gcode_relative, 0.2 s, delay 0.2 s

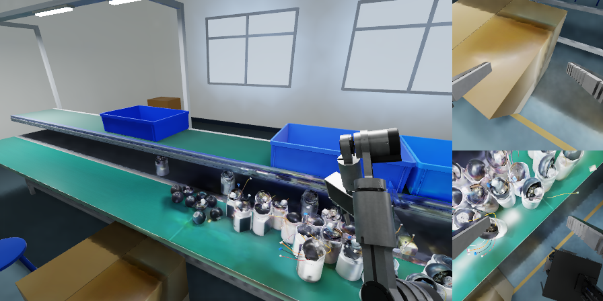R 598 -378 332, 13 -40 -91, -95 -30 -1, 92. L 591 400 -43, 74 2 -67, -1 -100 -4, 92. Base. Head 0 23. Camera 129 1 777, 93 0 -38, 0 -100 0

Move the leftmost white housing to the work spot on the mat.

M100 (base) 9.4 3.0 0.9
